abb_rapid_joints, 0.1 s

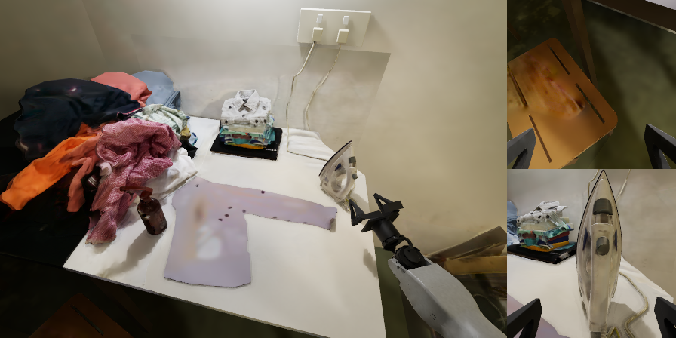R joints 27 -20 -21 99 -27 16 3, 466 -546 135, 97 -23 10, -23 -97 0, 89. L joints -33 8 2 -117 0 34 0, 403 269 15, 78 4 -63, -5 -99 -13, 89. Torso joints -241. Base. Head -29 43. Camera 176 26 759, 64 -36 -68, -48 -88 0
T_ROB_R: MoveAbsJ [27.3,-20.0,-21.1,99.1,-27.5,16.0,3.3], vmax, fine, tool0;
T_ROB_R: g_MoveTo 89.3;
T_ROB_L: MoveAbsJ [-32.6,7.9,1.6,-117.3,-0.1,33.9,-0.1], vmax, fine, tool0;
T_ROB_L: g_MoveTo 89.3;
Set_torso [-241.0];
Set_base [0.0,0.0,0.0];
Set_head [-28.9,42.9];

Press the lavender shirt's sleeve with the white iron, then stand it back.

T_ROB_R: MoveAbsJ [28.1,-19.8,-21.4,99.9,-27.5,16.0,3.3], vmax, fine, tool0;
T_ROB_R: g_MoveTo 90.0;
Set_head [-28.8,42.9];
